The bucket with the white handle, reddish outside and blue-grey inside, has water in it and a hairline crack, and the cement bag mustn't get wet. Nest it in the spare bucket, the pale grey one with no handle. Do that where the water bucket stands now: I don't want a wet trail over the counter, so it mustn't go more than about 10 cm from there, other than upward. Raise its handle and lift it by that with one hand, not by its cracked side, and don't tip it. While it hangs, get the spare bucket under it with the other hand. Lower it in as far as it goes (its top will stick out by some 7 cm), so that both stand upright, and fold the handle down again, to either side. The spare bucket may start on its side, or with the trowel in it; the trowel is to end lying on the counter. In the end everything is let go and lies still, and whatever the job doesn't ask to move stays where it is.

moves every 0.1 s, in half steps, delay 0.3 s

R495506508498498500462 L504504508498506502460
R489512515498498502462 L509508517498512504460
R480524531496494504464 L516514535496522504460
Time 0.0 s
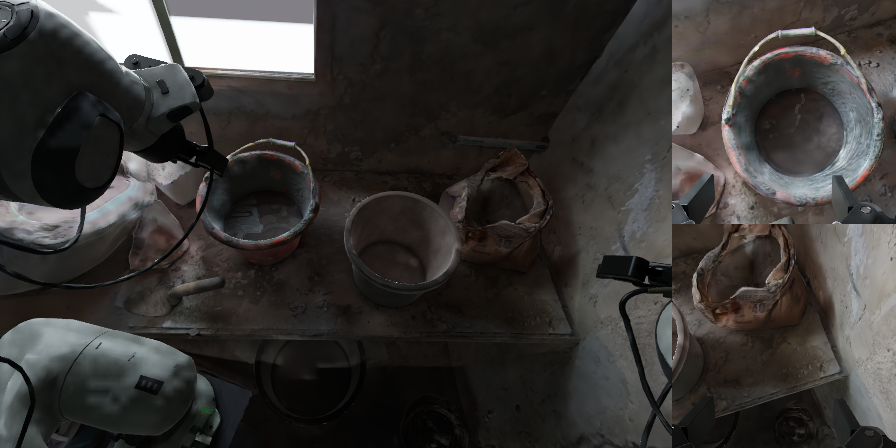C555 R615615309515587547595500468088e551569172 L444618364515589543595500467088e412569218

R474532540494492504474 L519520545494528506467
R469538548492492504484 L521522549493530508477
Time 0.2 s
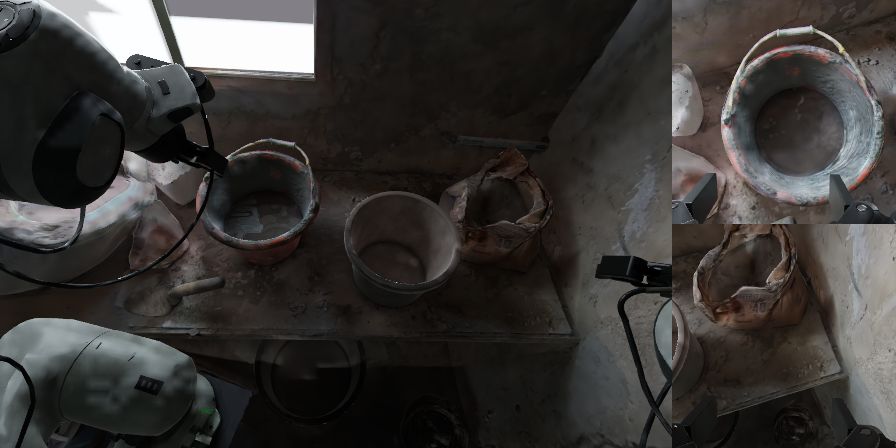C555 R614616310514588546595501469075e552568173 L445619365515589542593502463075e411567221

R467536550494492504493 L521518549495530508487
R476524534496494504500 L514510531496520504500
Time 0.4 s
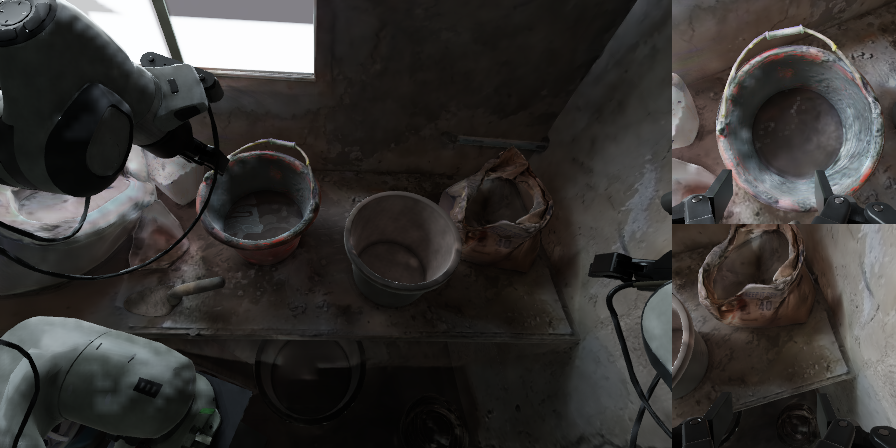C555 R611620314511589545596501472057e555565176 L446621370517591539588503453056e410561227

R476526534496494504500 L512512531496520504500
R472532540494494504500 L516516535495526508500
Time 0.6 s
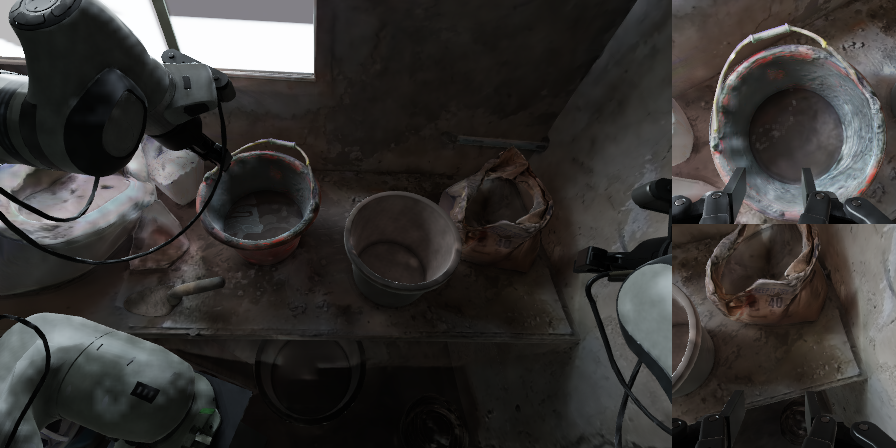C555 R608624319509590543597502475050e559561179 L449623375518592535582505443042e409556235

R474530540494494504500 L516514535494520506500
R478528539494494504500 L516514539496520506500
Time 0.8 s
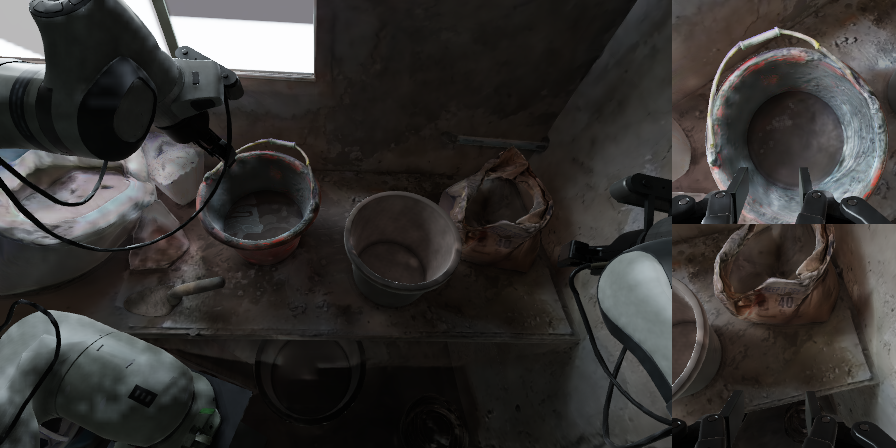C555 R606626322507591542597503477050e561557183 L450624377519593532578506438042e409553241

R472528538494492504500 L516512535496528506500
R474528536494494504500 L512514531494520504500
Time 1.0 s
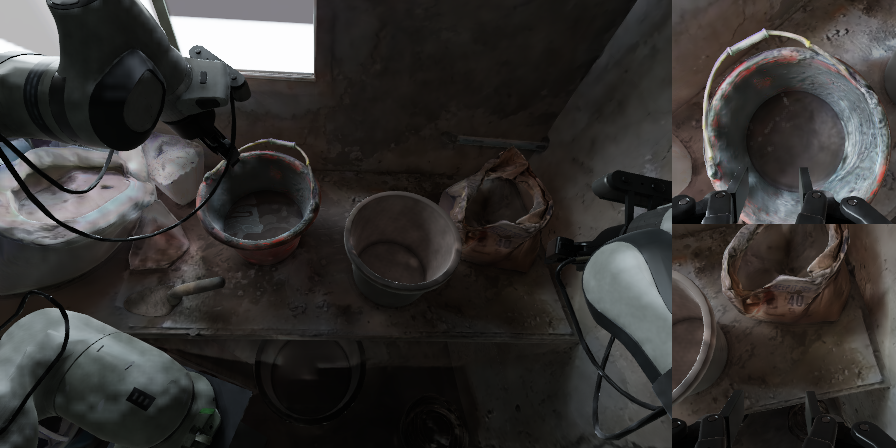C555 R603630327504592539598504479050e563554187 L452627382519594528572506431042e409550247

R478530539496494504500 L516516537494520506500
R472530540494492504500 L518514535495528508500
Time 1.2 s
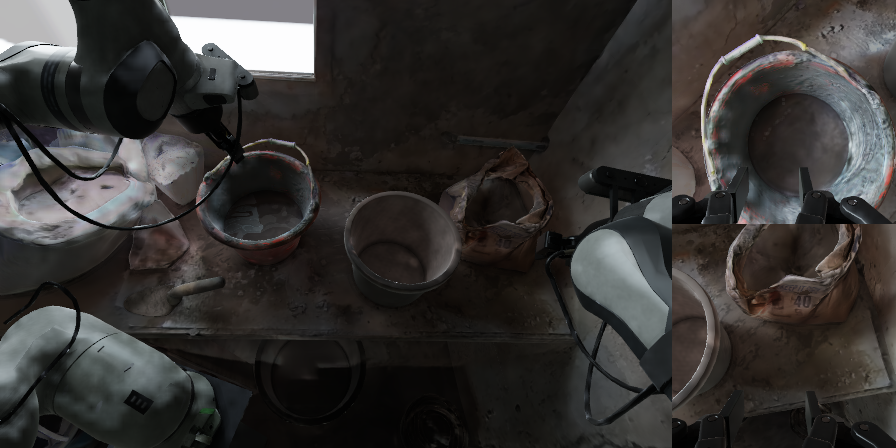C555 R600633330502593537598505482050e566551193 L454628384519595526565508424042e410548253

R472528536494494504500 L514514529494520504500
R478528539494494504500 L514514537494518504500
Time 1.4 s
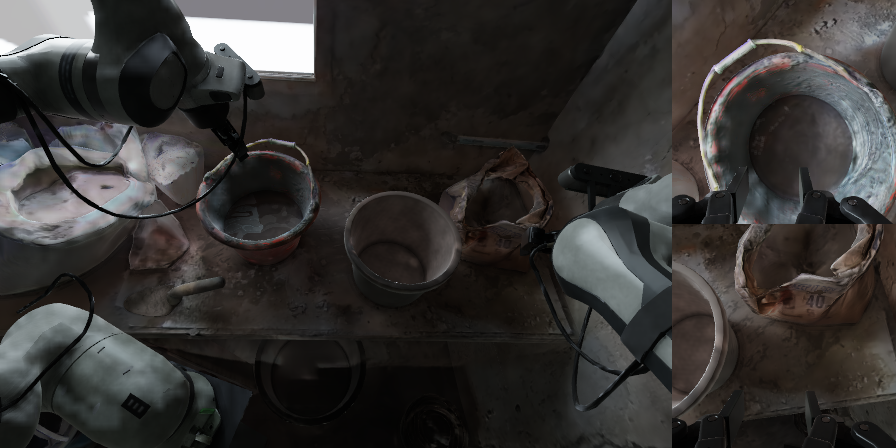C555 R598636333500593536599506484050e568548198 L455629388518596523559508420042e411546259

R474528540494492504500 L516514535494526506500
R474528536496494504500 L516514531494520504500
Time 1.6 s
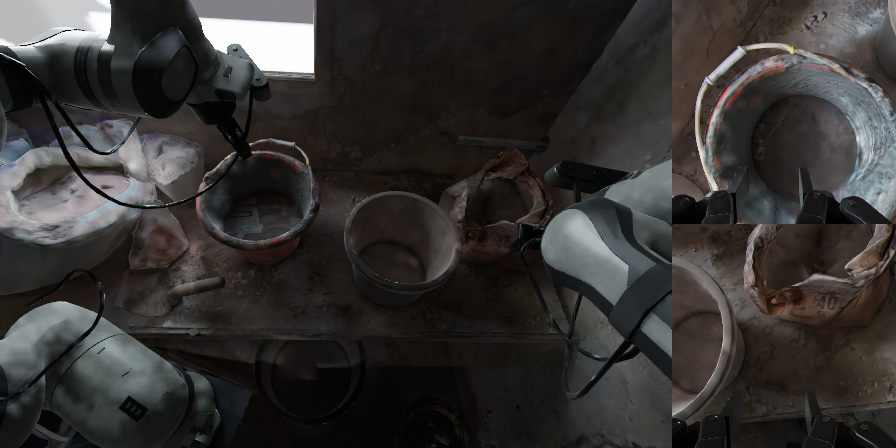C555 R594640338498594533599507487050e570546204 L457632392518597519552507415042e413544265

R476530540496494504500 L518514535494520504500
R472532540494492504500 L516514535494528506500
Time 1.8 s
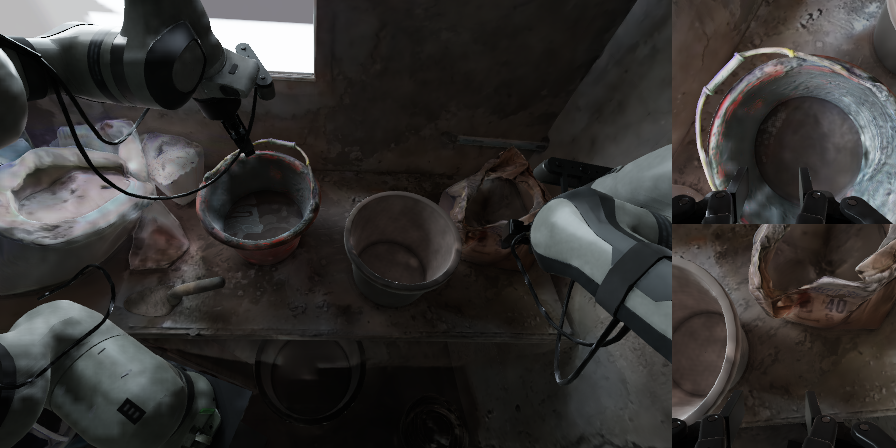C555 R592642341495595531599509489050e572545210 L458633395517597516543507410042e416543271

R474526536494494504500 L514512531494520506500
R478530539494494504500 L518516537494520506500
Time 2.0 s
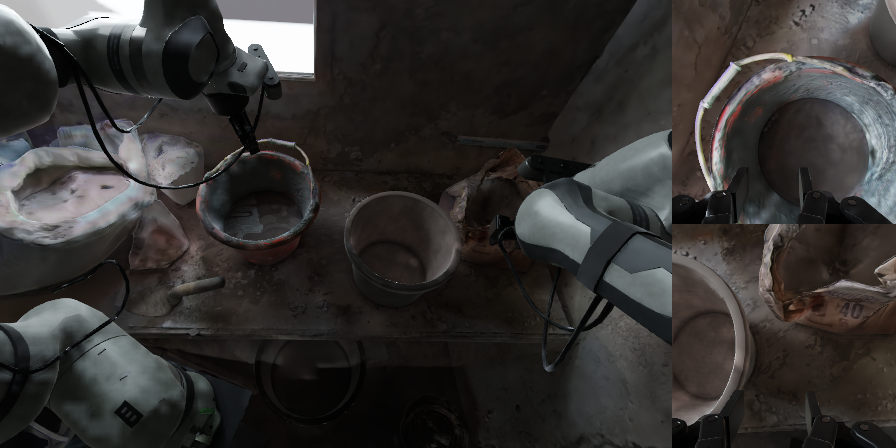C555 R590645345494595530599509491050e573543216 L460634398516598513536507407042e418543277

R472530540494492506500 L518514535494528506500
R474528536494494504500 L512512531494520504500
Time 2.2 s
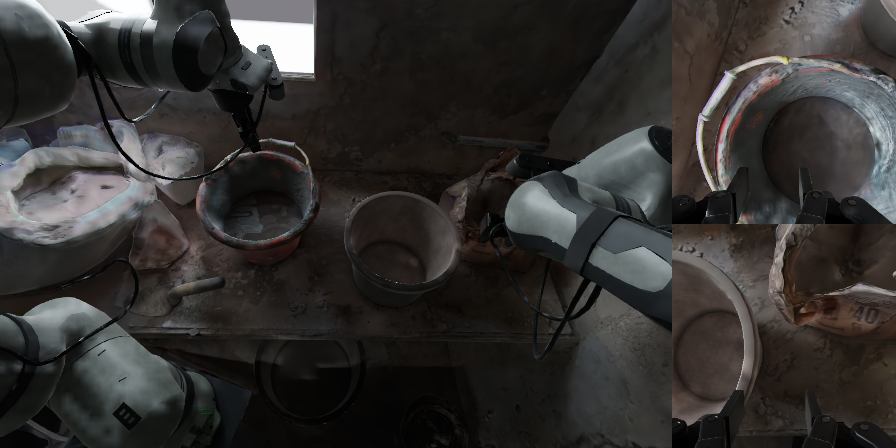C555 R586649349492596527599511493050e574543222 L462637402514599510528505404042e421543282

R478528537494494504500 L516516537494520506500
R476528536494492504500 L519516541494530506500
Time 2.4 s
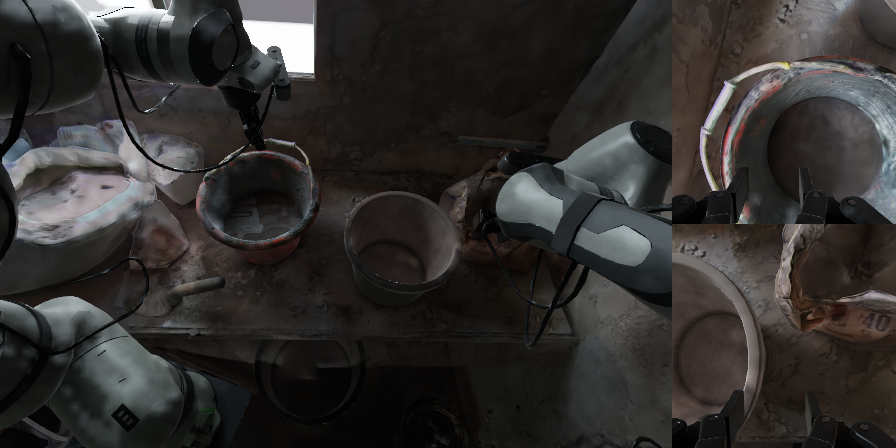C555 R584652352489596525599513496050e574542229 L463638405513599507518505402042e425543287

R478522527496494504500 L523522553493534508500
R495510514 L525526555493532510500
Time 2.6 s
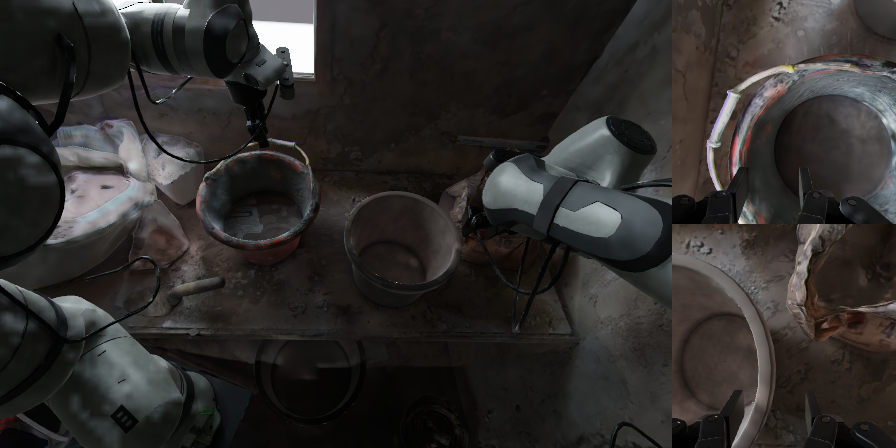C555 R582655356488597523599513498050e574542235 L465640408511599505510503401042e429544293

R504494496 L516510529496518506500
R500494494 L509504523496516504500
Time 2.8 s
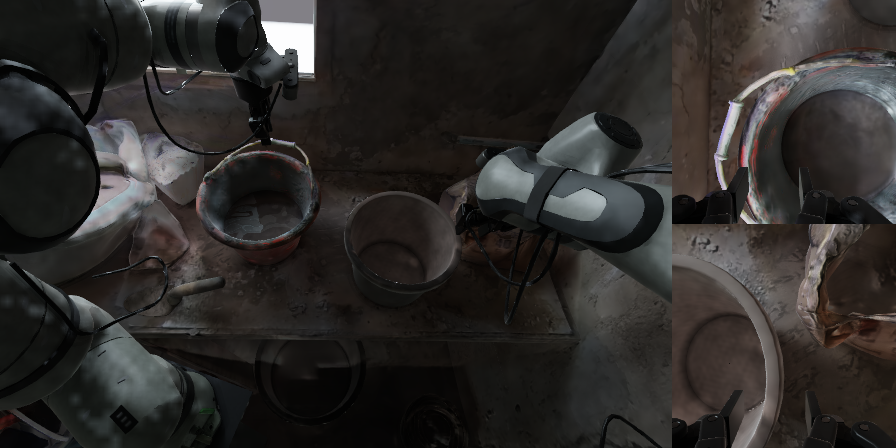C555 R579658360486597520599515500050e574543239 L467642414508600501497501400042e434546299

L509508521494520504500
L514516531494518504500
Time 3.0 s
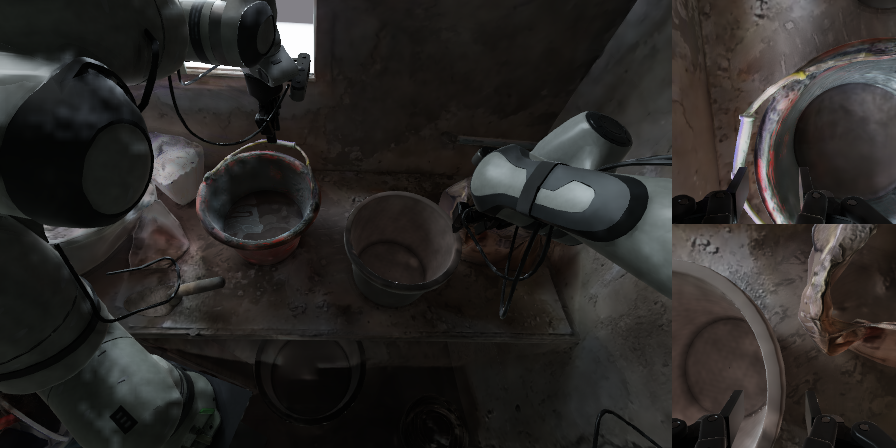C555 R579657360485597521599515500050e574543240 L470644418504600499489499401042e438548304

L514512525496512502500
L505502514498510502500
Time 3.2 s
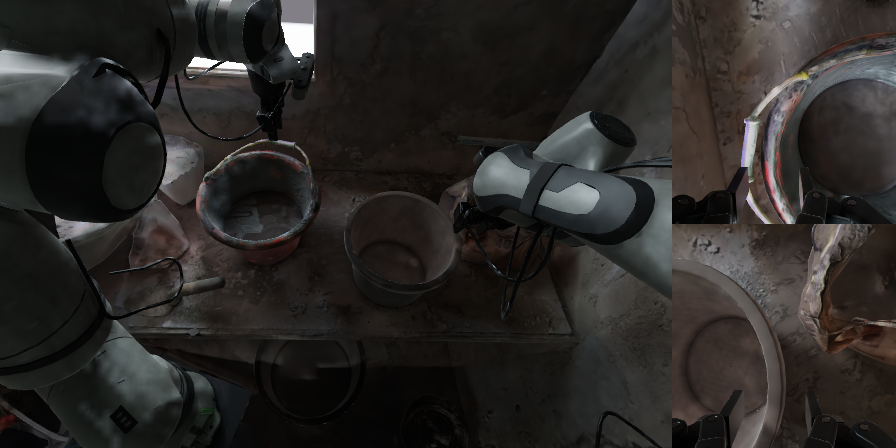C555 R579657359485597521599515500050e574543240 L470645420503600497481498402042e441549308

L503500512498510502500
L507508514498508504500
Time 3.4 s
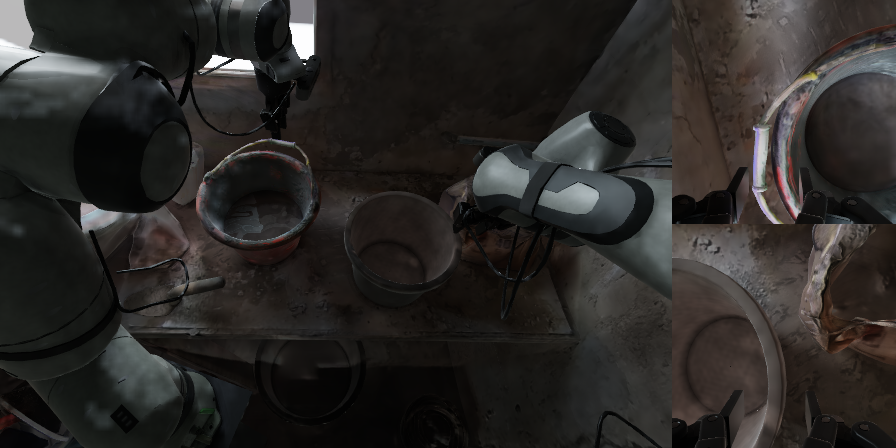C555 R579658359485597521599515500050e574543240 L472647423501600496477496403042e443551311

L507510516496508504500
L505504514498508502500
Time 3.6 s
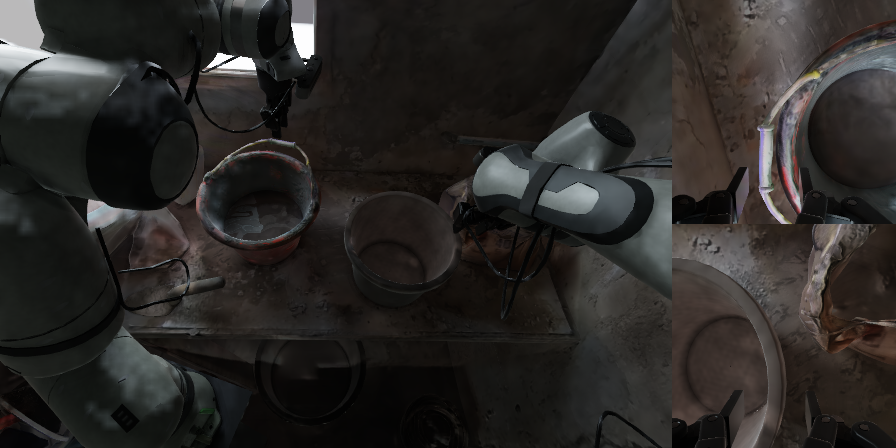C555 R579658359485597521599515500050e574543240 L472646424500600495473496404042e444552313

L503502514498508502500
L503504510498506502500
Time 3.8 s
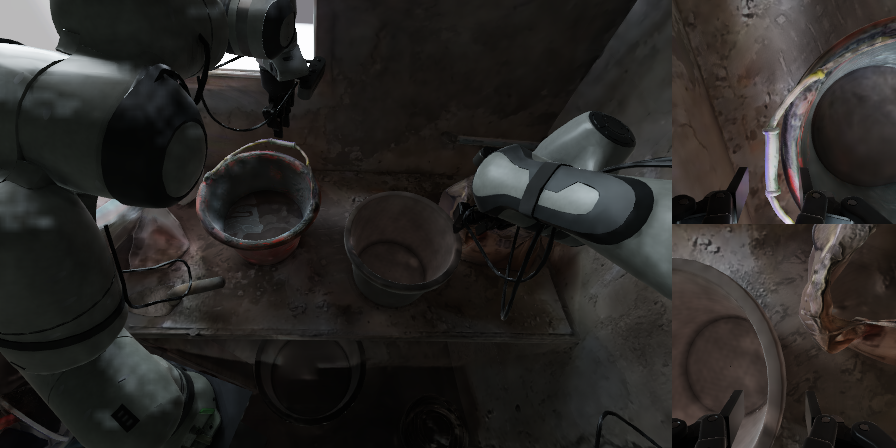C555 R579657359485597521599515500050e574543240 L473648425499600494470494405042e445554314

L502504506
hold
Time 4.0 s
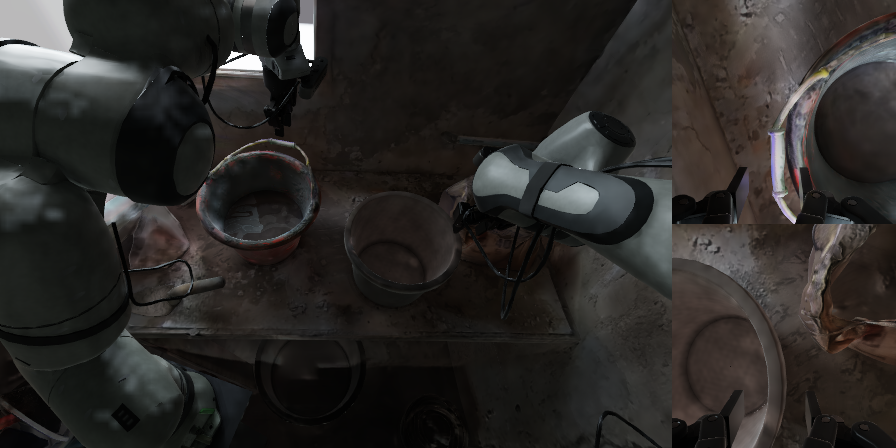C555 R579657359485597521599515500050e574543240 L473648427498600494467494406042e446555316

hold
hold
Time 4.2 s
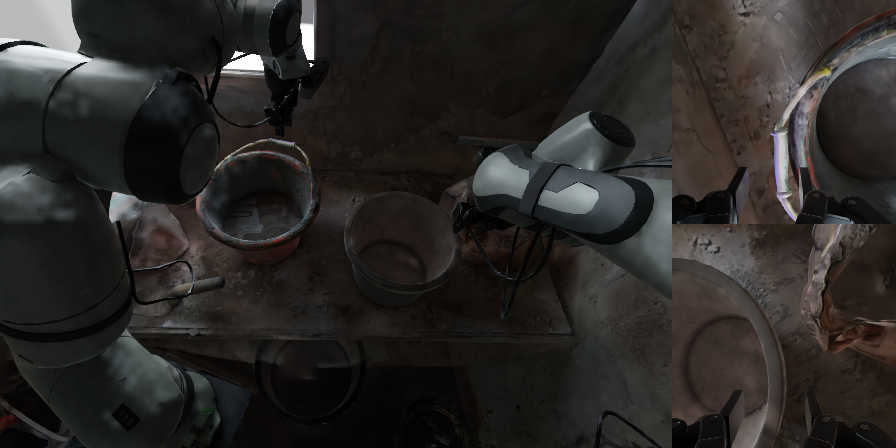C555 R579657359485597521599515500050e574543240 L474648428497600494466493406042e447555317

hold
hold
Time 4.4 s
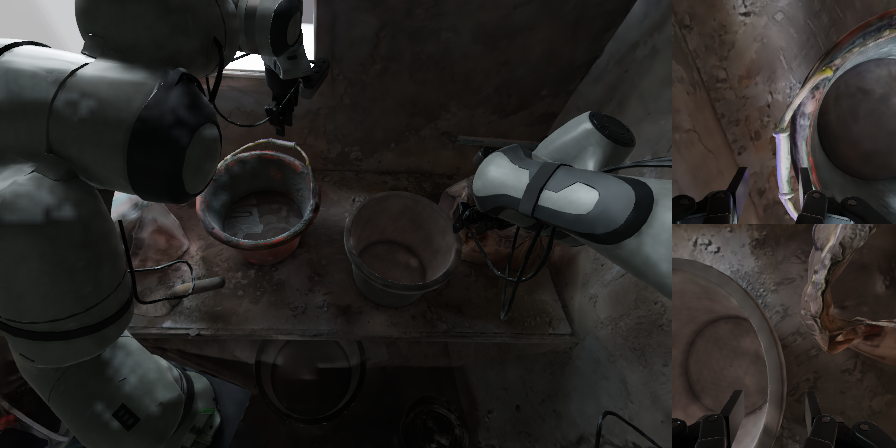C555 R579657359485597521599515500050e574543240 L473648428497600493466493406042e447555317

R498516504 L498516496
R494532506 L496532494
R495546510 L496544494500498500500
R495542510 L496538498502496500500
R495532508 L498530500
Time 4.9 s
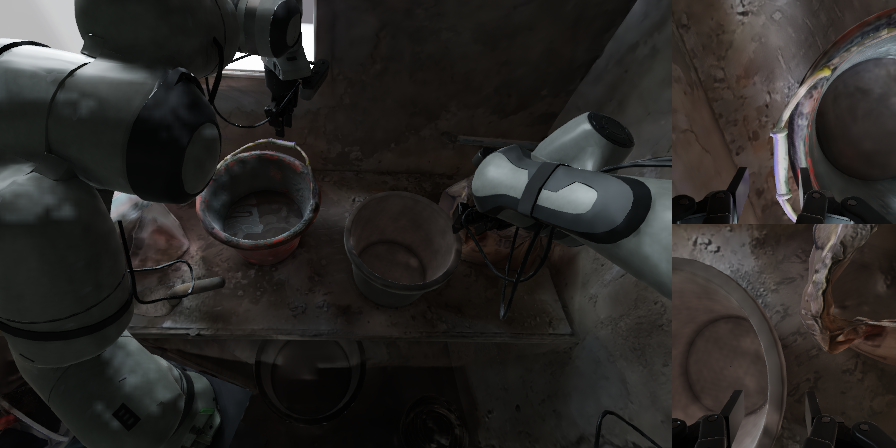C555 R579660360485597520599515500050e574543242 L473651427497600493467492406042e447555317

R496520504 L500518498
R496516504 L500516498500498498500
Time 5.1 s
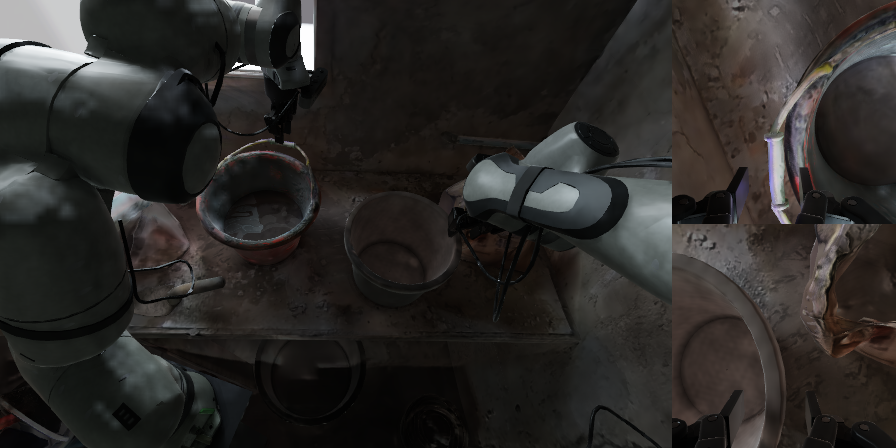C555 R578665361485597521599515500050e574544245 L472655426497600493468492406042e447556317

R498516504 L500514500
R498518504 L500516500
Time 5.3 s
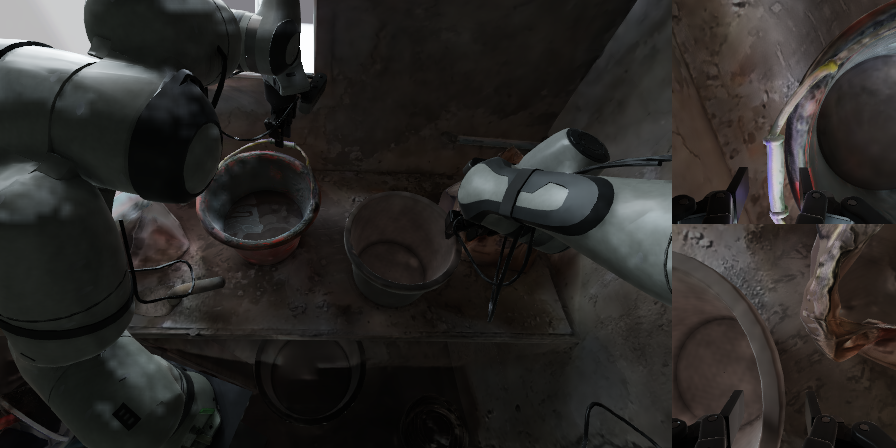C555 R577668361485597521599515500050e574544247 L472658426497600493468493406042e447556317

R498516504 L502516500
R498514504 L502514500
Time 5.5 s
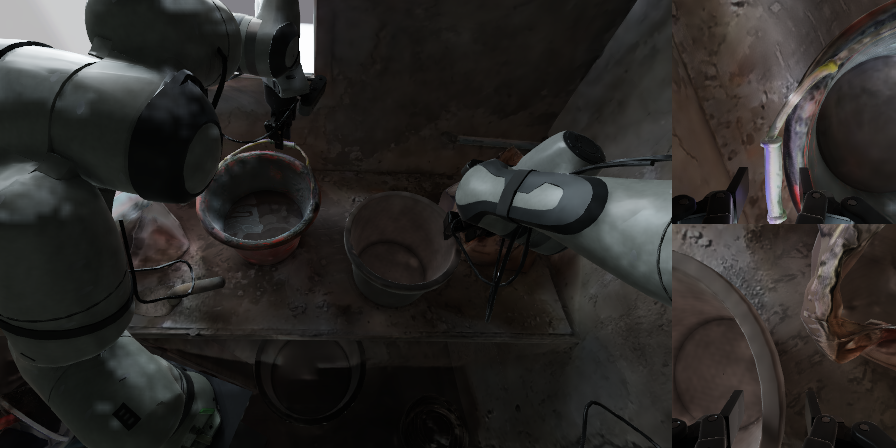C555 R577669362485597521599515500050e574544249 L472659426497600493469493405042e447556317

R496514504 L500514500500498500500
R496514504 L500514500
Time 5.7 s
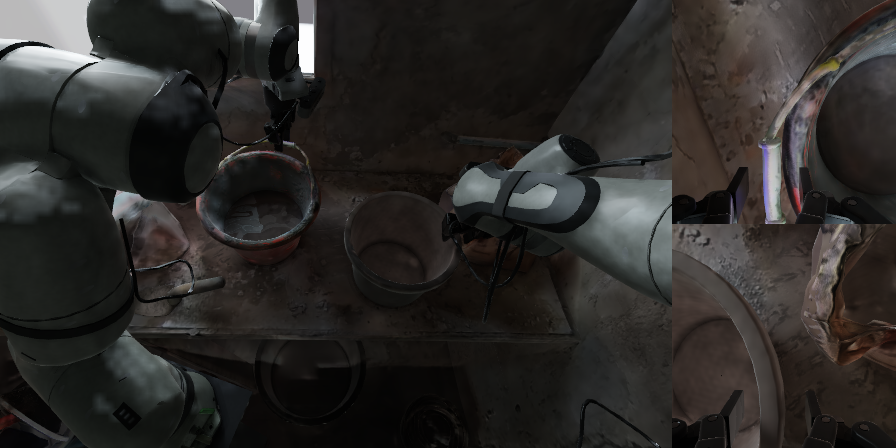C555 R577671362485597521599515500050e574545250 L472660425497600493469493405042e447556318

R498506502 L500508502
L500504502
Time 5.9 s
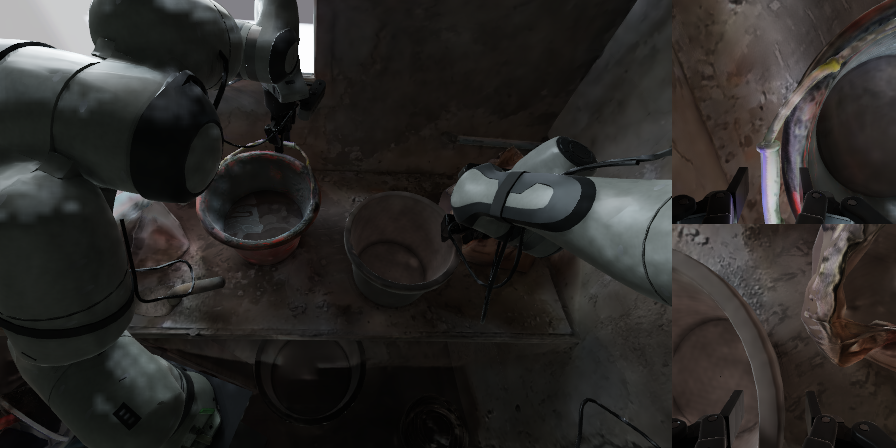C555 R577672362485597521599515500050e574545251 L472661425497600493469492405042e447556318

hold
hold
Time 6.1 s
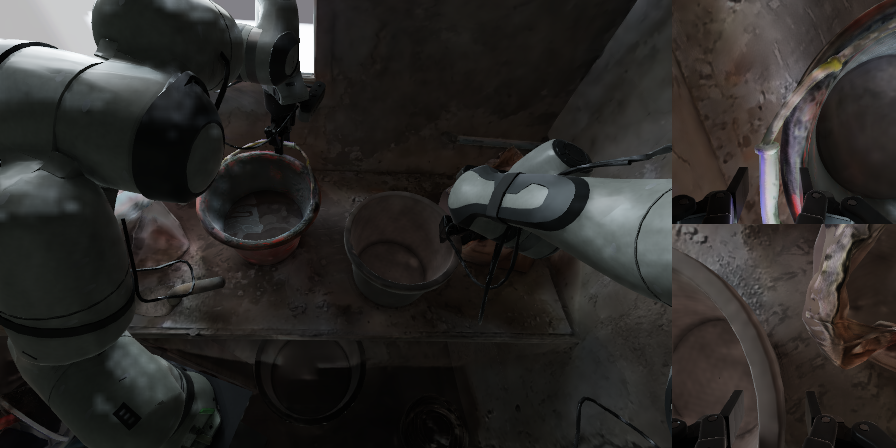C555 R577673362485597521599515500050e574545252 L472662425497600493469492405042e447556318

hold
hold
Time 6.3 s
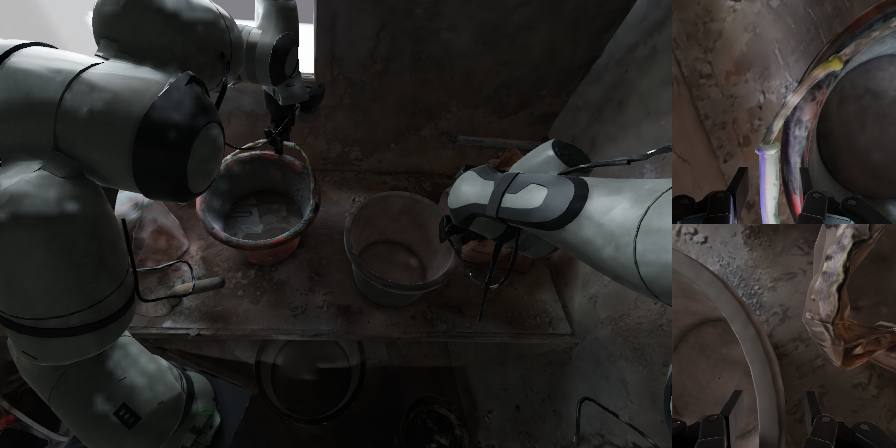C555 R577673363485597521599515500050e574545252 L472662425497600493469492405042e447556318

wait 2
R500502500500500500460 L502502502500500500460
R500502500500500500460 L502500502500500500460
R500500500500500500460 L500500500500500500462
R500500500500500500462 L500500500500500500472
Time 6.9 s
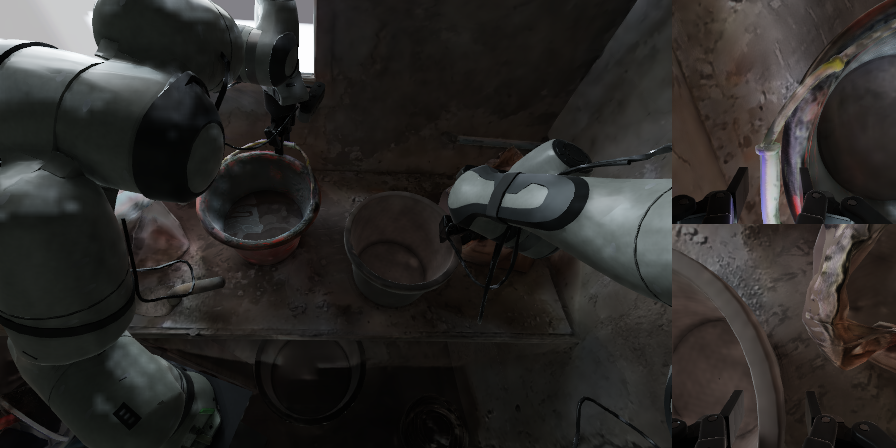C555 R577673363485597521599515500047e574545252 L472662425497600493469493405039e447556318

R500500500500500500471 L500500500500500500481
R500500500500500500481 L500500500500500500485
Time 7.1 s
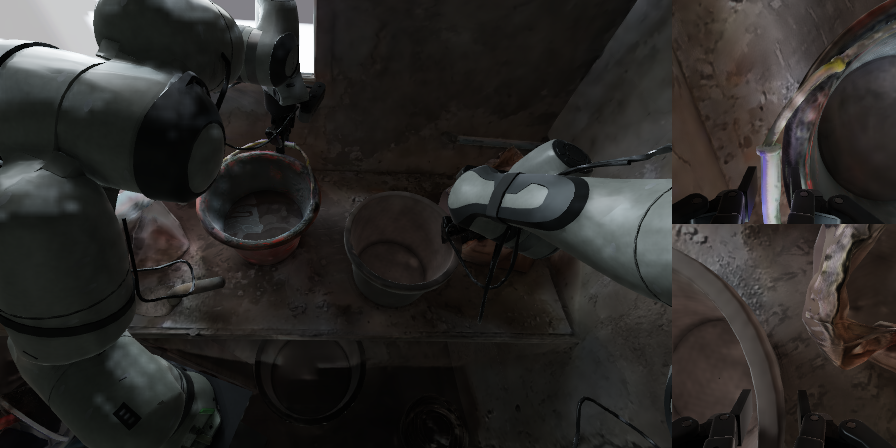C555 R577673362485597521599515500028e574545252 L472662425497600493469493405019e447556318

R504502502500502498482 L500500500500500500485
R504502502500502498482 L500500500500500500485
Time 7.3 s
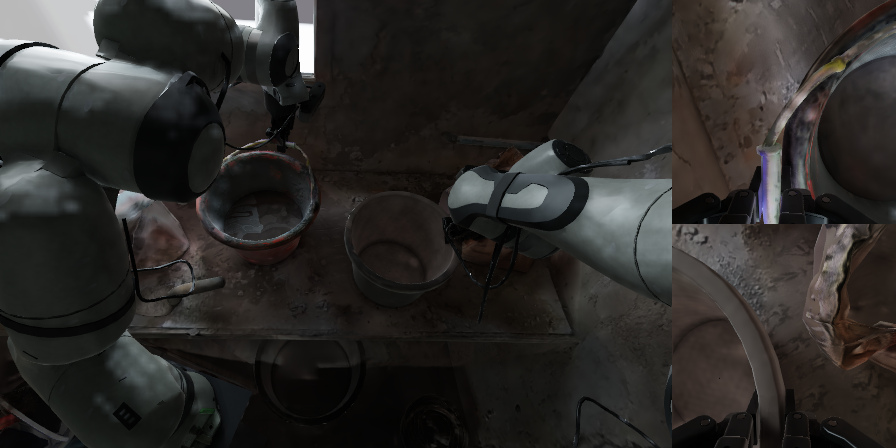C555 R576673362485597521599515500018e573545252 L472662425497600493470493405015e447556318

R504502502500502498482
R504502502
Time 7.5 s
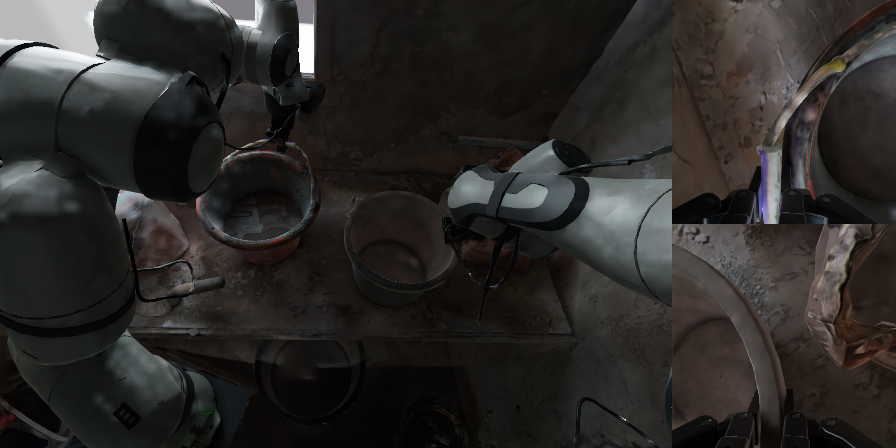C555 R576673362485597521599515500017e573545252 L472662425497600493470493405015e447556318

R504502502
hold
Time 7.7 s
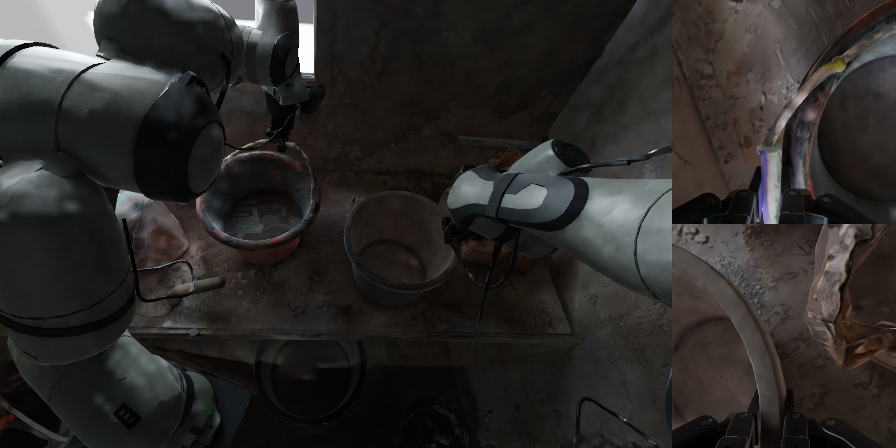C555 R576673362485597521599515500017e573545252 L472662425497600493470493405015e447556318

hold
L500484496
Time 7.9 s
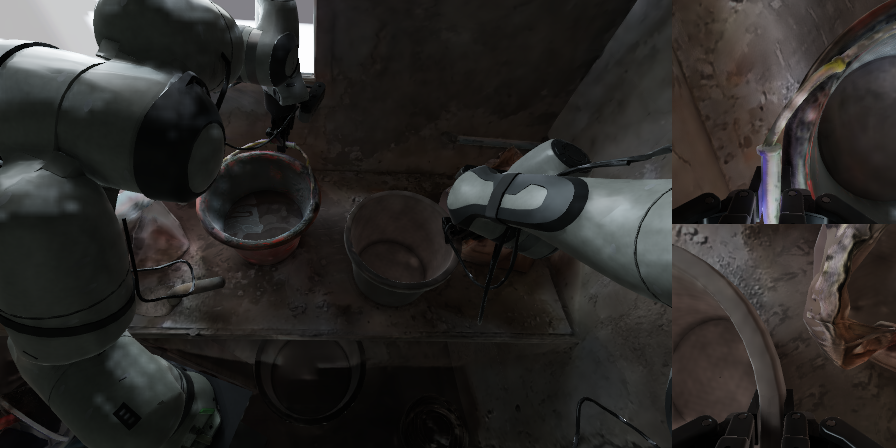C555 R576673362486597521599515500018e573545252 L472662425497600493470493405015e447556318

L500470494502500498490
L497444486506500498490
L497428480506500500490
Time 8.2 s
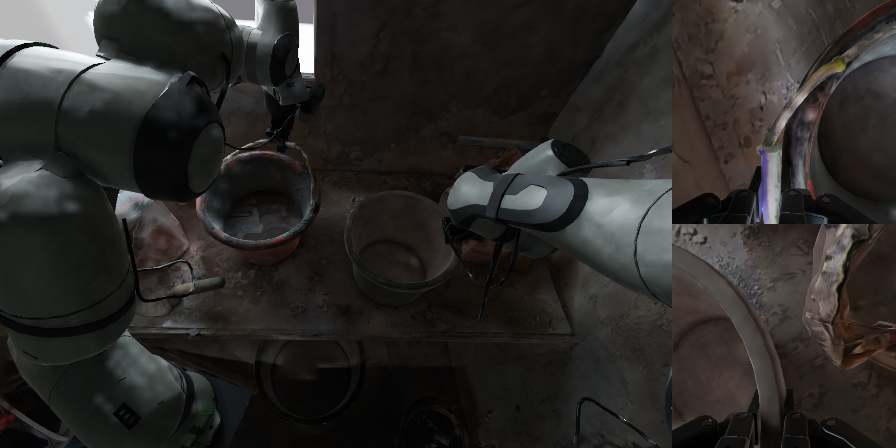C555 R577673362486597521599515500018e573545252 L472662425498600493470493405015e447556318

L494426470506500500490
L492434468504500500490
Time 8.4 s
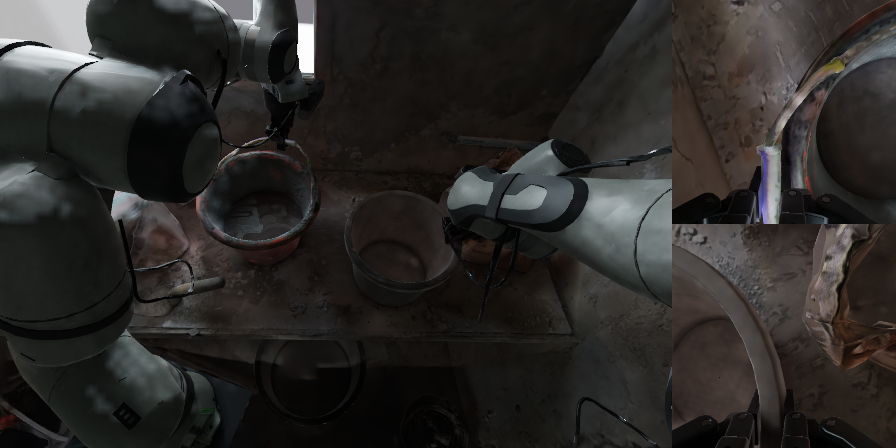C555 R577673362486597521599515500018e573545252 L472657424499600495470495405016e445554315

L494460476
L492460470502500500490
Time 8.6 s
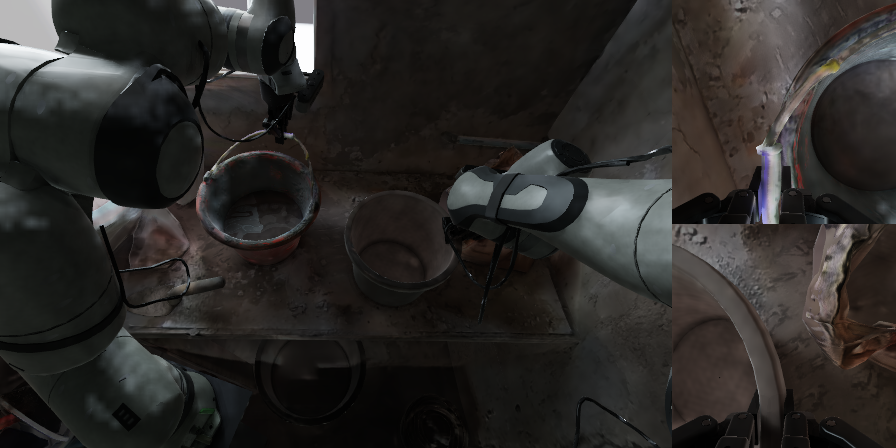C555 R577673362486597521599515500018e573545252 L471650422499600497470497405016e442551310

L490454465504498500490
L490458467
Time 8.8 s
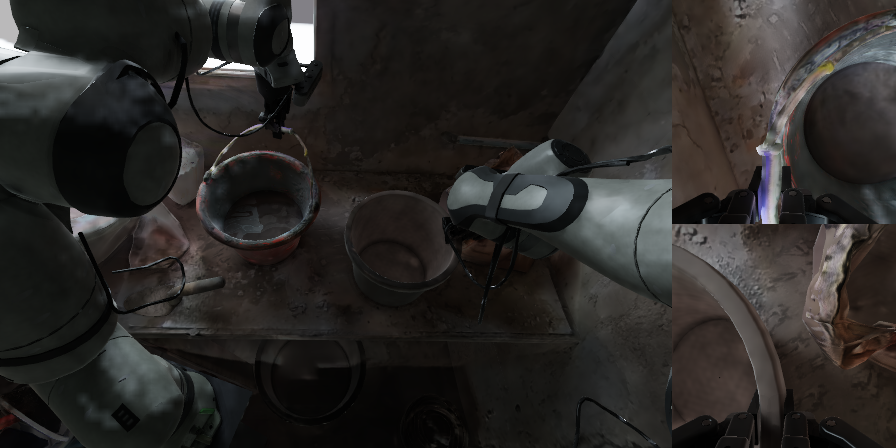C555 R577673362486597521599515500018e573545252 L471644419500600498469499405016e440549307

L488462461504500500490
L487466459
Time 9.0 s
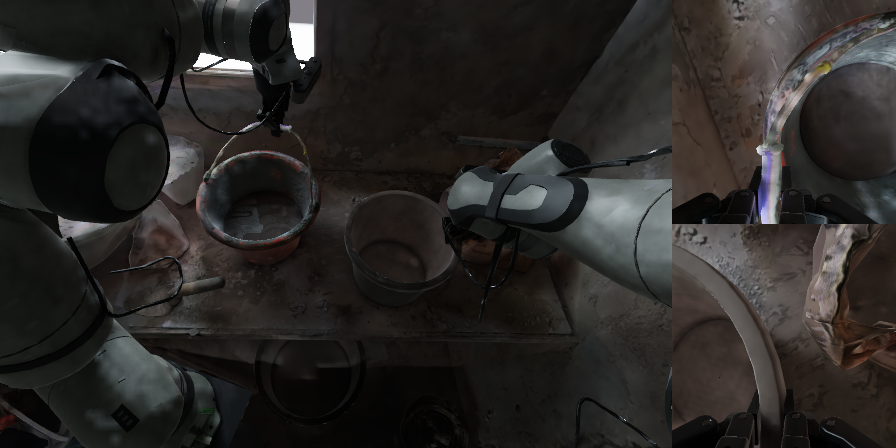C555 R577673362486597521599515500018e573545252 L470640417500600500470500405016e437547303

L488470461504500500490
L485468451
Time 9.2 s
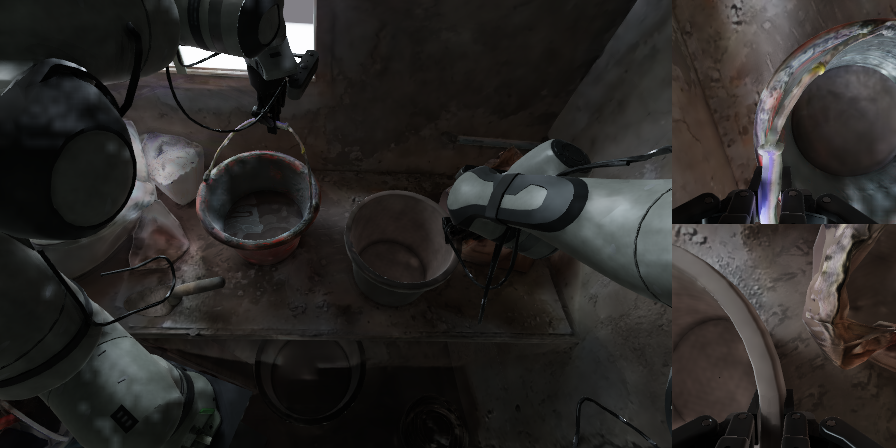C555 R577673362486597521599515500018e573545252 L469637414501600501469501405016e434545298

L485472449504498500490
L485478455
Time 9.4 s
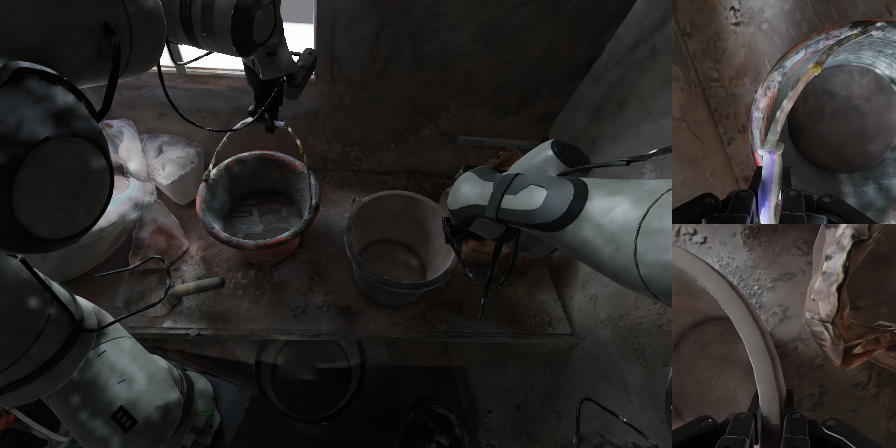C555 R577673362486597521599515500018e573545252 L468632409502600503469503405016e431544294

L483480447502498500490
L483484445504498500490
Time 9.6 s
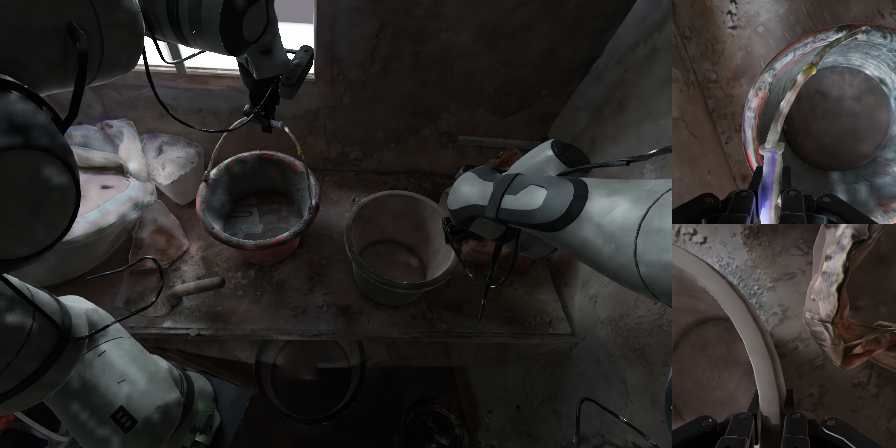C555 R577673362486597521599515500018e573545252 L467630406502600505469505405016e428543289

L485488451
L482492443
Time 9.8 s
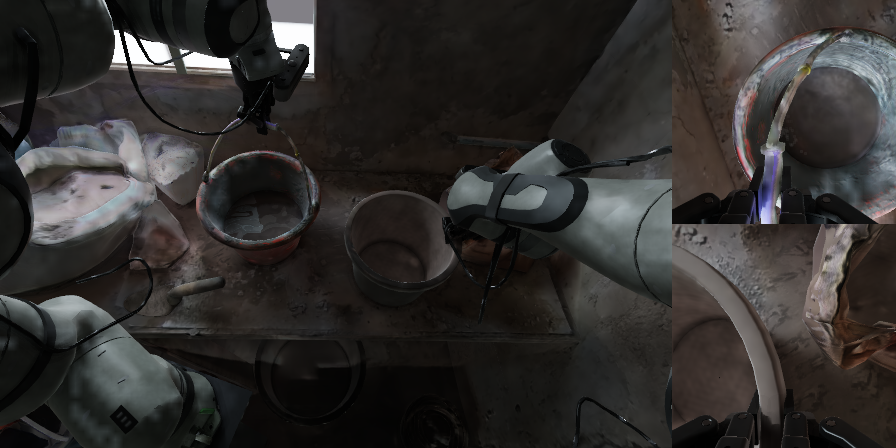C555 R577673362486597521599515500018e573545252 L466627402503600506469506405016e424542283

L480494443502496500490
L483498451
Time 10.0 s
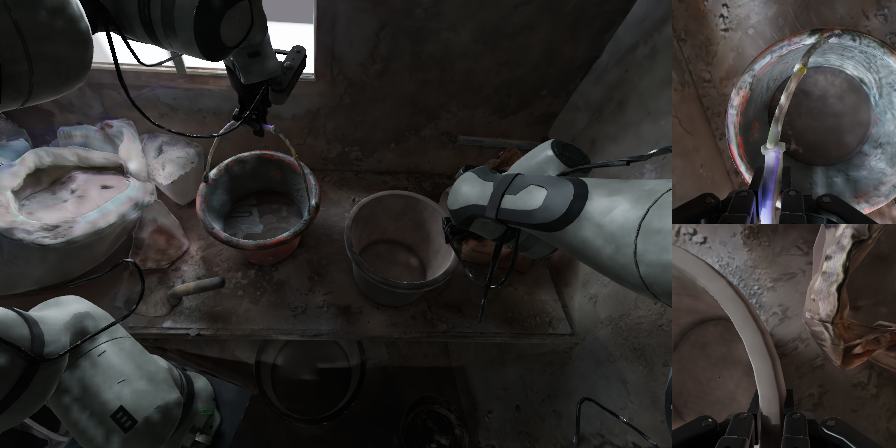C555 R577673362486597521599515500018e573545252 L464625396503600508468509406015e421542279

L488490463
L493482480500496502490
